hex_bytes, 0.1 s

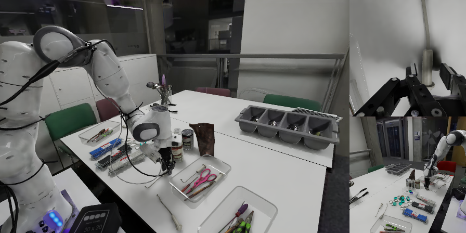R -84 606 674, 0 100 0, -64 0 77, 40. Camera 627, -3 41 91, 100 7 0

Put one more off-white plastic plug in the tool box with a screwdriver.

8008008008008008008AD
